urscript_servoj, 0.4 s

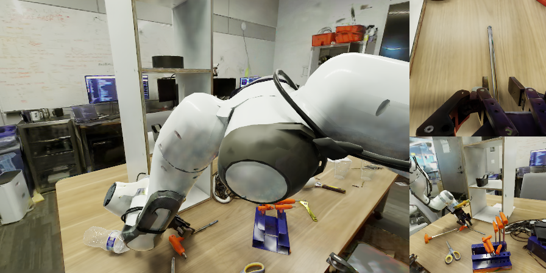R joints 42 69 -24 -77 -20 118 -49, 622 122 40, 0 -72 -69, -100 0 0, 29. Camera 80 429 587, 78 -55 -29, -58 -82 -1
servoj([0.7409, 1.1966, -0.4152, -1.3373, -0.3432, 2.0533, -0.8490])
rq_move(166)

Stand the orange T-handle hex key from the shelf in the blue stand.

servoj([0.7233, 1.2356, -0.4129, -1.3148, -0.3450, 2.0785, -0.8406])
rq_move(165)
